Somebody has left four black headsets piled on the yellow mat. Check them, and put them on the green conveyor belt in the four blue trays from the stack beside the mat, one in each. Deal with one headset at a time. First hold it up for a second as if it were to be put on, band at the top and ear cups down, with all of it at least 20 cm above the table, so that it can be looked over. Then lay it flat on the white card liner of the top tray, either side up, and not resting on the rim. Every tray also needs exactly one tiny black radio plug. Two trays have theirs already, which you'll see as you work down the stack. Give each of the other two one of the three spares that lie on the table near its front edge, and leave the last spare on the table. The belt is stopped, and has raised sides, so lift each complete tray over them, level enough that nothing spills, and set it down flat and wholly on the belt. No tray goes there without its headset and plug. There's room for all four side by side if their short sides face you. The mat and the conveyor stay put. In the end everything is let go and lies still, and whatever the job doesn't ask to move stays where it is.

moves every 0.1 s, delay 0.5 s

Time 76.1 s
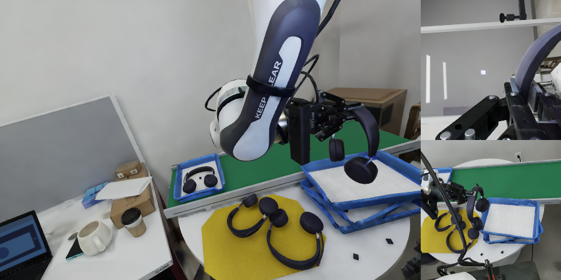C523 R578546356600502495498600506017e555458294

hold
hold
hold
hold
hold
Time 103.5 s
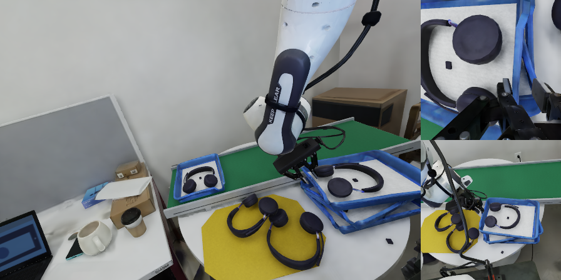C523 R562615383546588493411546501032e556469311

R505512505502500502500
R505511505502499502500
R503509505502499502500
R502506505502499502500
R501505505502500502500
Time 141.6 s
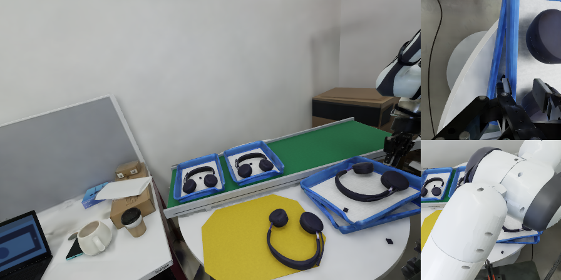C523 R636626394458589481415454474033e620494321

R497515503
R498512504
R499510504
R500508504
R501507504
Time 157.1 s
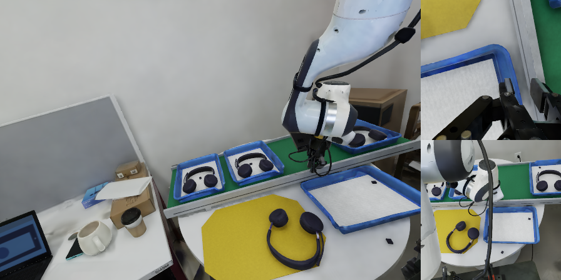C523 R569623403487598517516485598028e575474320

R455496439498511497500e475485473
R460496441499510497500e478486473
R465495443500510497500e481487473
R469495446500509497500e483488474
R473495449501509497500e485488475
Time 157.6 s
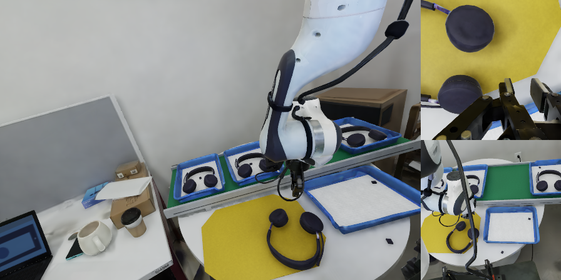C523 R544625378492599508528495596028e562468312

R477494454502508498500e488489476
R480494459502507499500e490490478
R483494465502506499500e492491481
R485494472503506500500e494493483
R487494479503505500500e496494486
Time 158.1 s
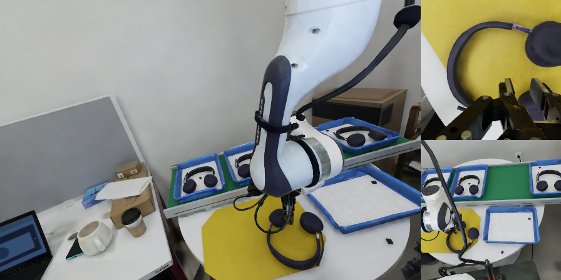C523 R530626353497600502537500593028e554464303

R488494486503504501500e497495489
R489495493504503501500e498497492
R490495501504502501500e499498495
R490495505504502502500
R490495507504502502500
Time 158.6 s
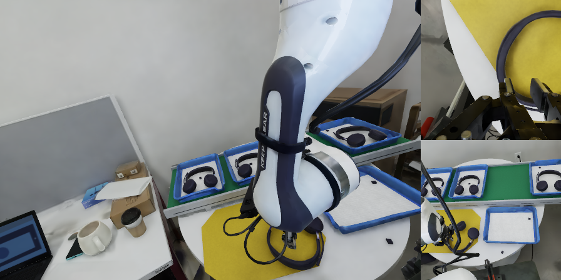C523 R526626336501600499544500590028e550461297

R490496508504501502500
R490496508504501502500
R490496508504501502500
R491497506503501502500
R493498504
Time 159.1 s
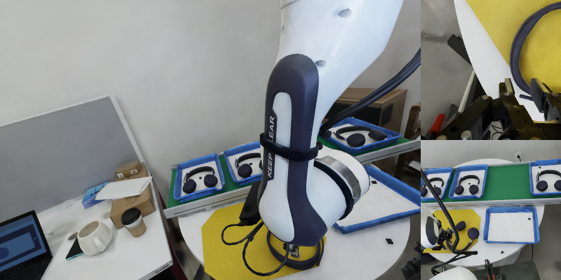C523 R526626331502600499546500589028e549460294

R496499502
R497500501
R498500500
hold
hold
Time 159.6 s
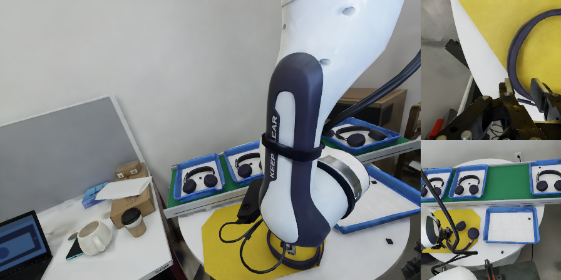C523 R524625333501600502547498588028e550460294

hold
R498516500500500500512
R498529501500500500512
R498539501499500500510
R500538501
R501539503
R501536504e480531527
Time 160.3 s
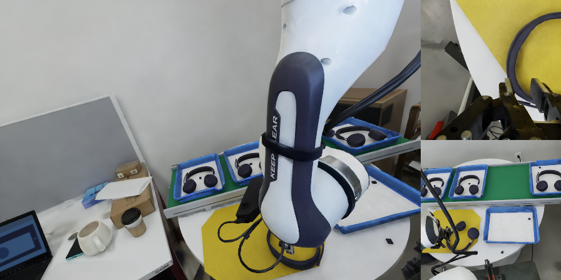C523 R523625333500600502547498588028e549460295

R500533504e482529524
R500530504
R500527503
R502524504
R504522504
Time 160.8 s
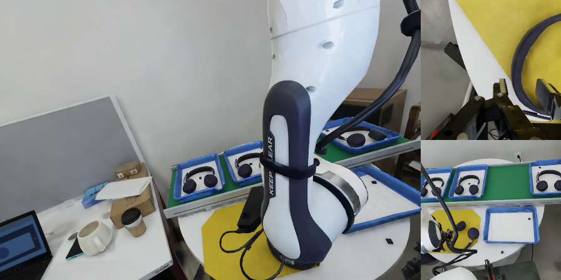C523 R523632332500600502547498588040e545466300

R504521504
R504521503
R503519503
R503516502
R503513502
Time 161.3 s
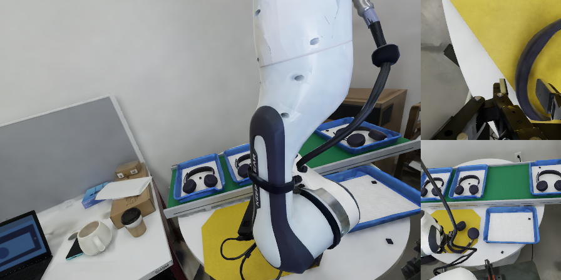C523 R522639332500600502548498588040e541472305

R503511502
R503509502
R504509502
R504508502
R503507502
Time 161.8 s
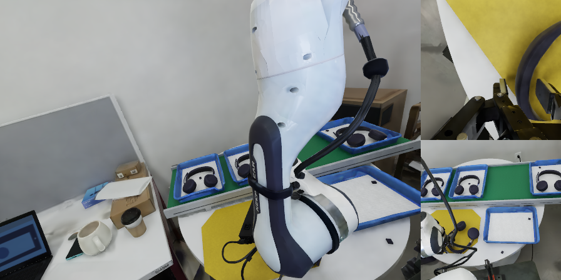C523 R522642333500600502548498588040e539475308

R501504501
hold
hold
R499498499
R500498499
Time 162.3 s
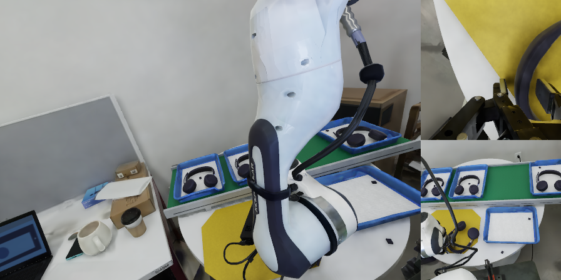C523 R523644333500600502547499588040e539477309

R500498500
R501498500
R501498500
R501498500
R501498500
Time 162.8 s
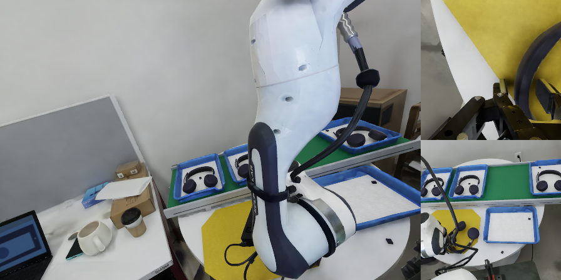C523 R522645333500600501547499588040e539478310

R501498500
R501498500500501499461
R501498500500501499461
R500498500500500500463
R500498499500500500474
R500498499500500500484
R500498499500500500488
R501499498500500500488
R501499498500500499488
R501499498
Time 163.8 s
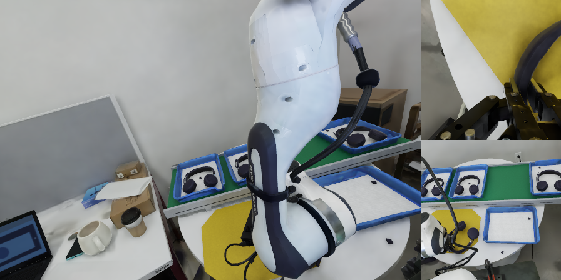C523 R523645333500600502547499588015e539478310

R501500498
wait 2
R503477500499501500490
R505455500497500499490
R511442499493496498490
R515435499489493497490
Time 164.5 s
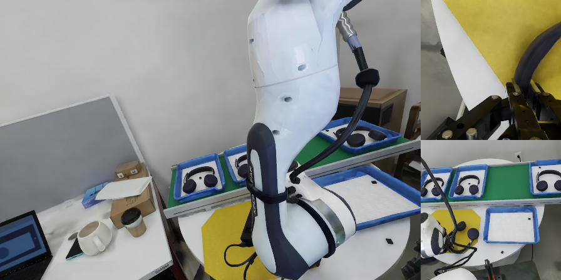C523 R522645333500600502546498589013e539477309

R523439497485489495490
R531446497482486494490
R537455498480484493490
R539461500479483493490
R538465503478482493490
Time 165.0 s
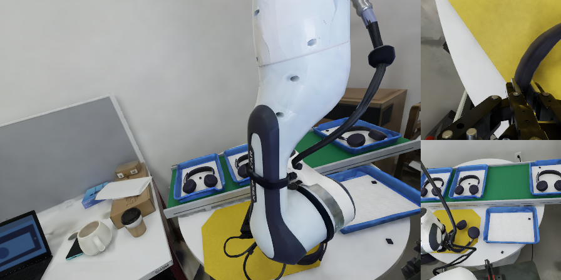C523 R524639333502600499547500588012e541472305

R538467506478482493490
R539468508477482492490
R539468510477482492490
R539468510477482492490
R539468511477482493490
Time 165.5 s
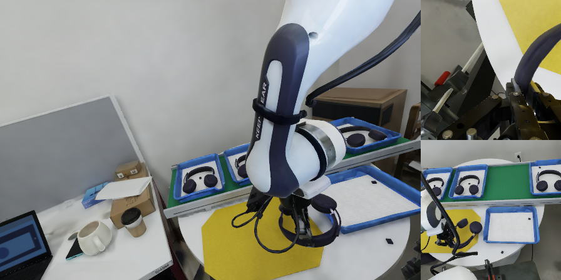C523 R536619330513596475534520592012e554457292

R538466511476483494490
R537465511475484494490
R534462511474485495490
R532460511473486496490
R530456510472487497490
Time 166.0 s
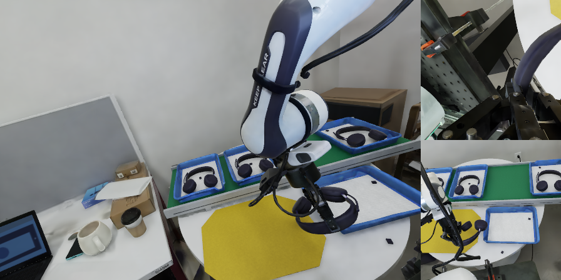C523 R550605328529583452520543588012e559456292

R529454510471488498490
R528452511471489499490
R528452511471490499490
R528451511470490499490
R528451511470490499490
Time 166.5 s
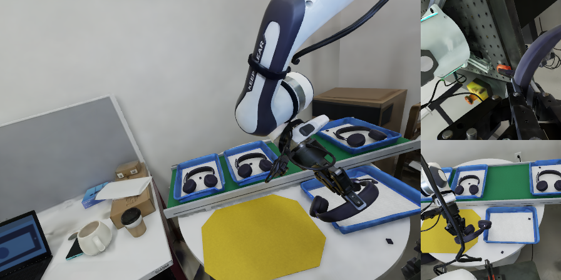C523 R562589326544563436510567573012e559457294

R527451511470490499490
R527452511470490499490
R526451510470491499490
R526451510470491499490
R518467511478493499490
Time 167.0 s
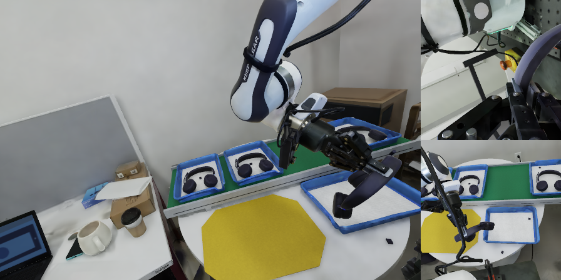C523 R571568324553537424505588546012e559458297

R510484513487496500490
R504496513493497501490
R503500514495498501490
R503501514496498500490
R503502514496499500490
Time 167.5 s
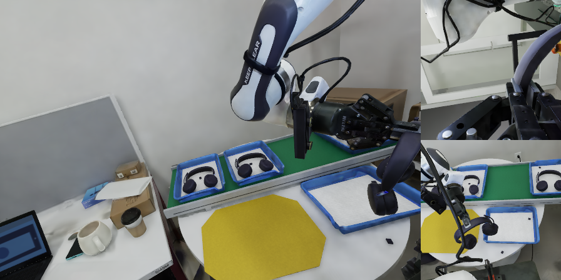C523 R581548323562509422504599514012e558460299

R502503512497500500490
R500503509
R500502505
R499500502
hold
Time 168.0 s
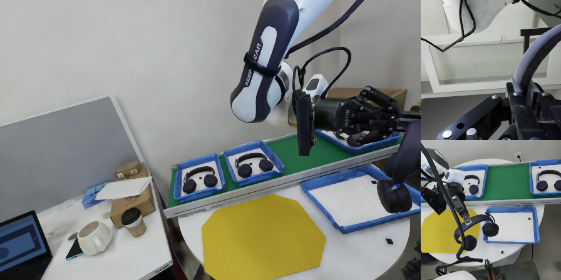C523 R582545323564504423503600507012e557460300

R499498499
R500498498
R501498498
R501499498
R501499498
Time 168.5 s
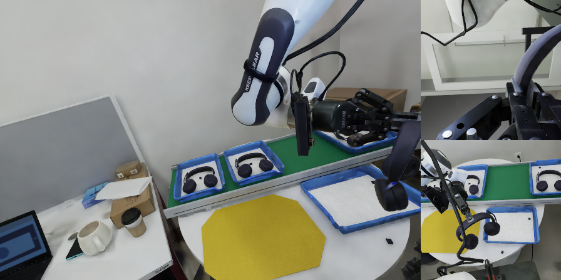C523 R583546326564501423503600504012e557462303

R501499498
R501499498
R501499498
R501499498
R501499498
R501500498
R501500498
R501501498
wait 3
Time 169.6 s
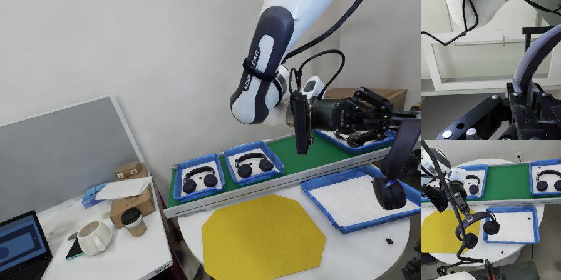C523 R582545327564502423503600505012e557462303

hold
hold
hold
R504514509502497507490
R508527517504494514490
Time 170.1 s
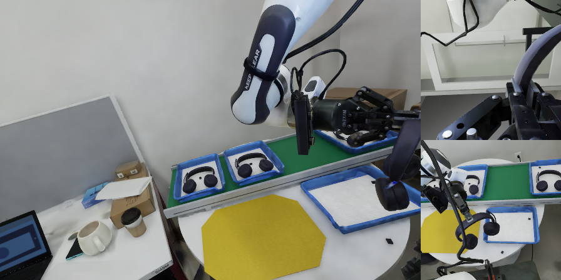C523 R583545326564501423503600504012e557462302

R509525516503495514490
R511529517503494517490
R513533519503494520490
R512527516502495517490
R513529517502495518490
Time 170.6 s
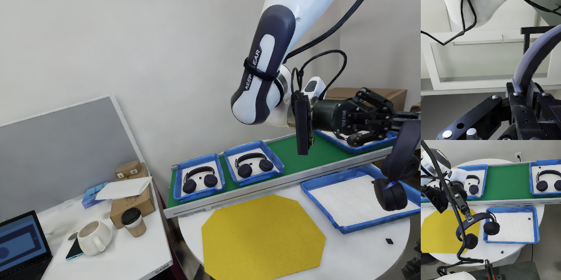C523 R583547327565504424501600506012e557462302

R513533519502494520490
R510528516502494517490
R511530517502494518490
R511533519503493520490
R509528515502494517490
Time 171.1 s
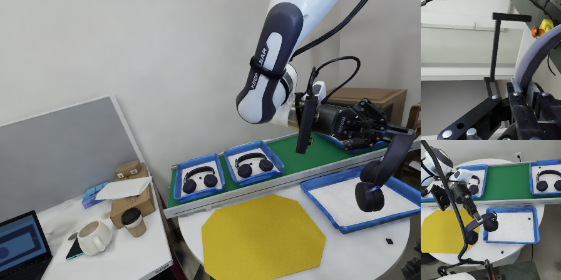C523 R587558334568521430480598510012e559461302

R511530516502494518490
R512533518503493520490
R510528515502494517490
R511530516502494518490
R511533518503493520490
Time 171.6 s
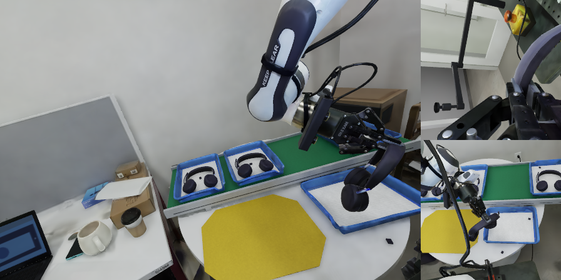C523 R590570341567539436459590512012e562460302

R509528515502494517490
R511530515502494518490
R512533517503493520490
R509528514502495516490
R510531515503495518490
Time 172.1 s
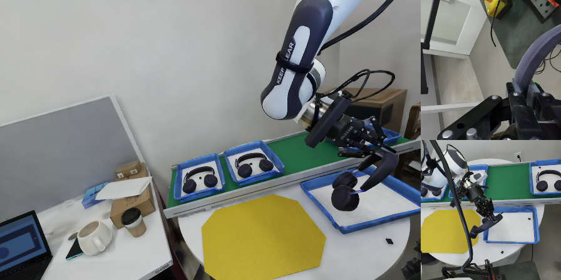C523 R594581348561555443440579511012e565460302

R510535518504494520490
R507529514503495517490
R509532515504495518490
R509535518505494519490
R511540523508493522490
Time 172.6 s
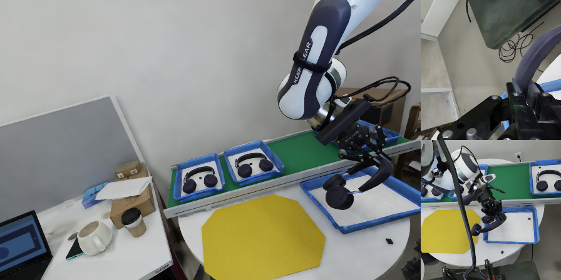C523 R598591355553569451424564508012e569459303

R514542525509492522490
R516542526511492522490
R516542526512491522490
R515542526513491522490
R513542526513491521490
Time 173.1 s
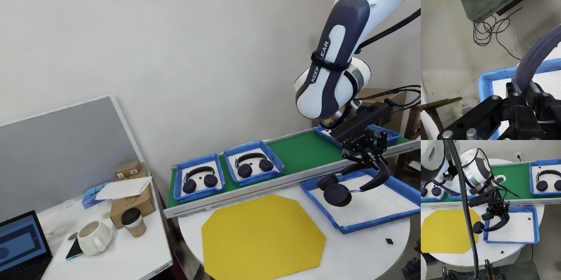C523 R602600363541583462411546504012e574460304

R512545525512492520490
R510549524511492519490
R509554521510493517490
R507555520508495514490
R505548518506497511490
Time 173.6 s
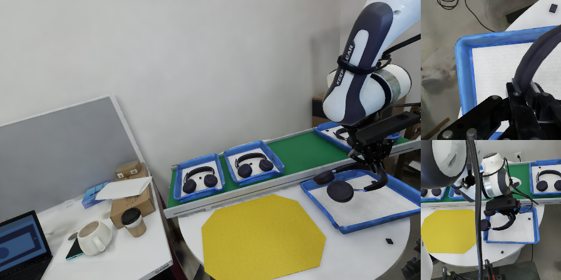C523 R608611372523595479403523498012e581462307

R501545515504499508490
R498540513502500506490
R496536511501501504490
R496533509501501503490
R497529508501502503490
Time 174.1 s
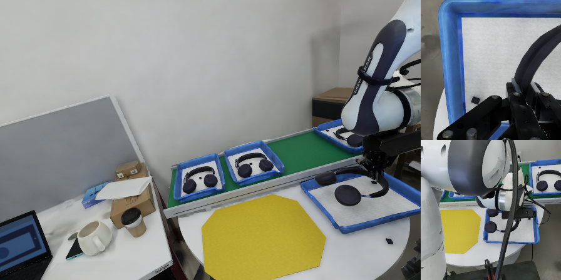C523 R613625379503600495401502488012e594469314

R498526506501502503490
R498524506500502503490
R499523505500502503490
R499523505500502503490
R499523505501502503490
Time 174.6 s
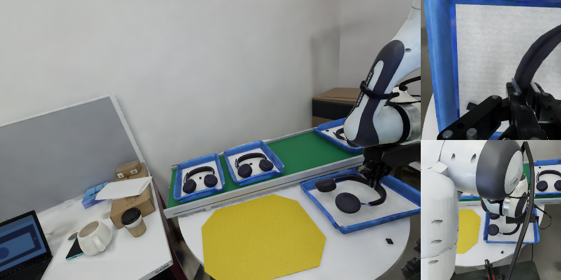C523 R613635381499600497401499486012e599477319

R499520505
R499518504
R499515504
R499513504
R498512504
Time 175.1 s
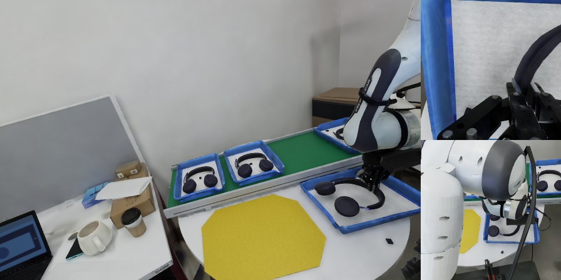C523 R613639381499600497401498486012e600480322

R498512503
R499512503
R499509502
R500506502
R499502501
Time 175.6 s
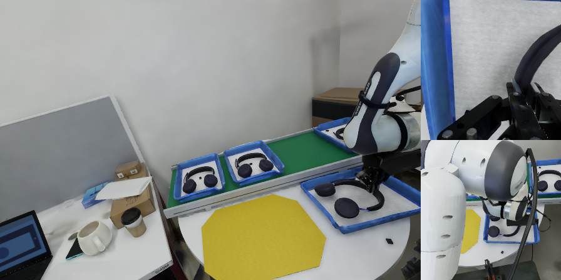C523 R613641382499600498401498486012e601482323

hold
hold
hold
hold
hold
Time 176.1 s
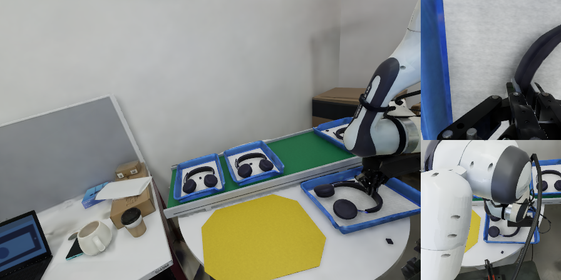C523 R613644382496600498401496488012e603484324

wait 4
R500499499499500499520
R500498499499500499520
R500498499499500499520
R501498498499500499511
R504480498
R505463499
R497449498500501498500
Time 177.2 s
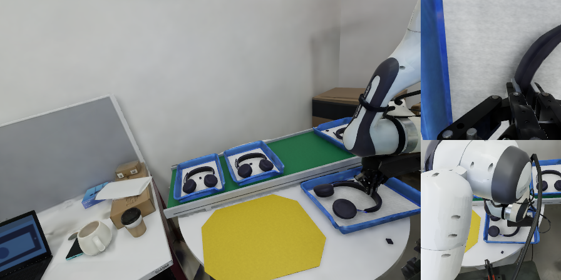C523 R613644383496600498401496488017e602484324

R489441494499501497500
R472451489499501493500
R460464485499501490500
R461478484499501490500
R458488484500501490500
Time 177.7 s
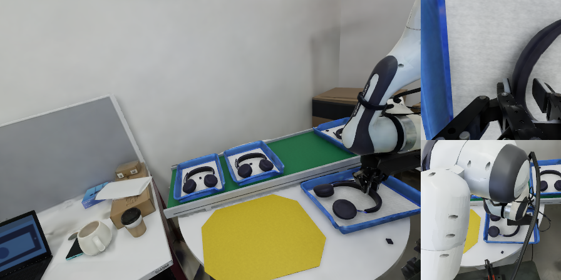C523 R613641384497600499401497487032e601482323

R460494487501501489500
R463496489502501488500
R460498490502501488500
R457498491503501488500
R457499492503501488500
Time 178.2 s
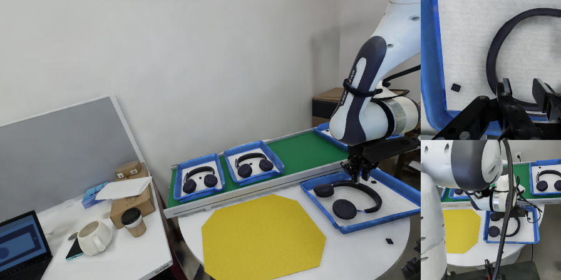C523 R602628384505600499401505487032e588472318

R458501492503501487500
R460503492502502487500
R464505492501502487500
R477505494501502489500
R484505498501501490500
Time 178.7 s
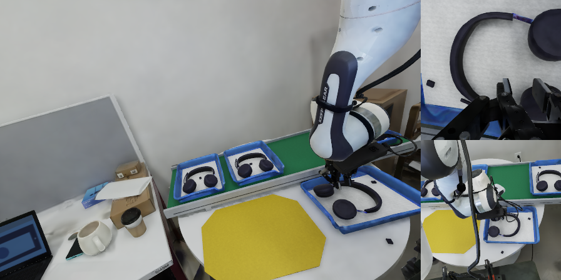C523 R585628381519598500403519487032e569471316

R489504501501501491500
R491504502500501491500
R492504502500501492500
R493504502500501492500
R496504502500501493500
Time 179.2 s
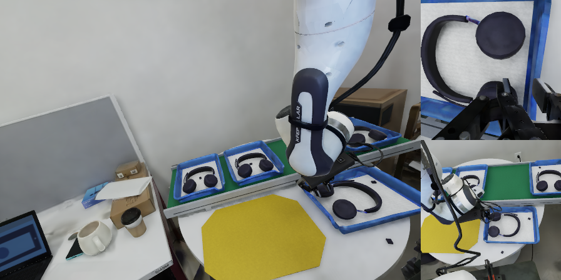C523 R569628378530595503405530488032e553471312

R497504502500501493500
R498503502500501494500
R498503502500501494500
R499503502500500494500
R501503502500500494500
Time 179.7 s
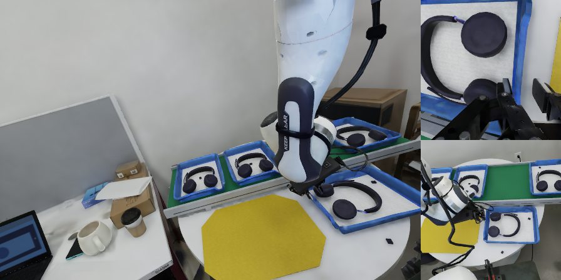C523 R562628377536593504408536489032e546473310

R504503503500500495500
R506503503500501496500
R507502503500501496500
R507502503500501496500
R507502502500501496500
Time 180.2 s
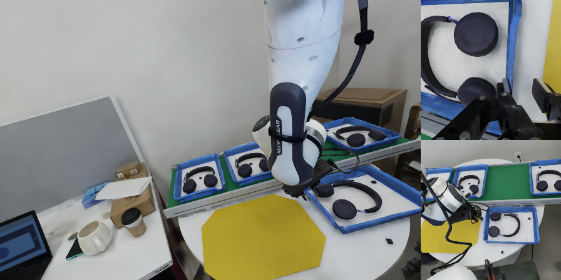C523 R558628377540592504409540489032e543474309

R505502502
R504502502
R502501501
hold
hold
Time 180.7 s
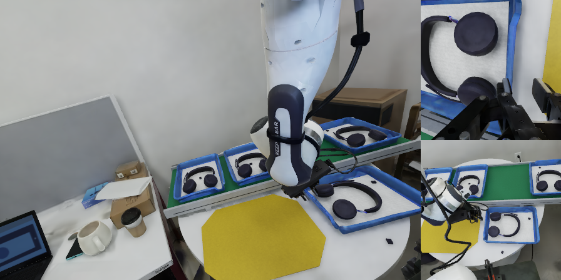C523 R558629377541591504410542490032e542475309

hold
hold
R505511500
R509521501
R512528501
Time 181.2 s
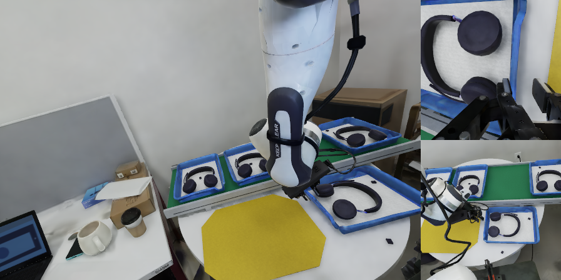C523 R559629377544590504411544490032e541476310

R509525503
R506525504
R503522505502499503500
R502520505502499503500
R501518504502499503500
R501516504502499503500
R500514504501499503500
R500513503
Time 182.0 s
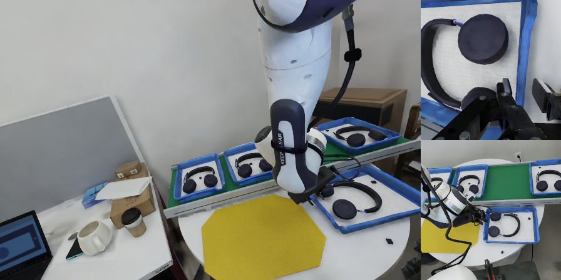C523 R564636377546589502412546490032e540481313

R500513503501500503500
R499512503501499503500
R497510502501499503500
R496508502501499503500
R495506502501500503500
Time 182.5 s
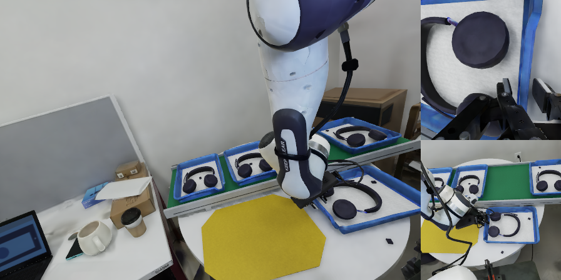C523 R566641377546589503412546490032e539484316

R495505502501500503500
R495505502501500503500
R496504501501500503500
R498503500
R499502500
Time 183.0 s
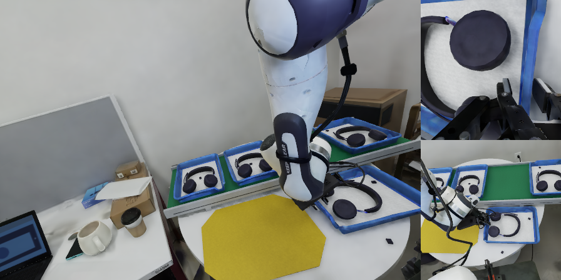C523 R567643378546589503412546490032e539486317

hold
hold
hold
hold
R500499499500500500468
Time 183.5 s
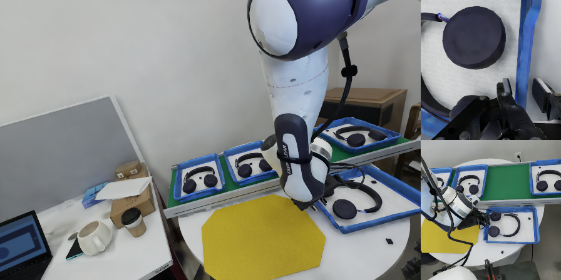C523 R566644378544590504411544490032e539487317

R500499499500500500468
R500499499500500500471
R500499499500500500482
R500499499500500500483
R500499499500500500483
R500499499500500500483
